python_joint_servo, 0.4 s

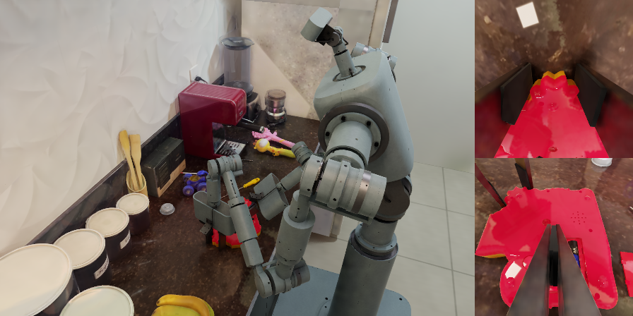R joints 133 -99 -147 -103 -14 76 26, 311 111 45, 64 38 -67, 52 -86 1, 0. L joints -125 -94 135 -119 -2 127 -119, 360 221 14, 0 1 -100, 96 -29 0, 47. Camera -27 995 948, 31 -77 -56, -93 -37 0
right.servo_j([2.324, -1.723, -2.557, -1.804, -0.249, 1.320, 0.458])
right.gripper.move(0.000)
left.servo_j([-2.183, -1.644, 2.350, -2.073, -0.030, 2.210, -2.076])
left.gripper.move(0.047)

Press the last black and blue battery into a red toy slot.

right.servo_j([2.324, -1.722, -2.558, -1.798, -0.254, 1.305, 0.465])
left.servo_j([-2.184, -1.651, 2.349, -2.072, -0.034, 2.211, -2.074])
left.gripper.move(0.003)
